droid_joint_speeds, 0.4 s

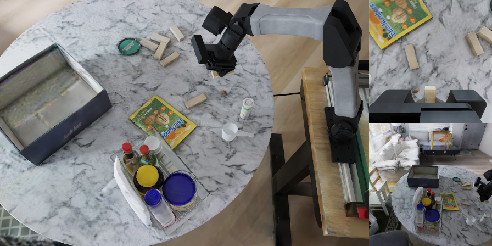R joints -26 118 97 -53 -12 -43, 391 -181 68, 33 8 -94, 33 -95 3, 21. Camera 468 454 905, 4 -46 -89, -100 -7 -1

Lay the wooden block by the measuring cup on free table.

[-0.29, 0.35, 0.51, -0.37, -0.09, -0.67, 0.78]
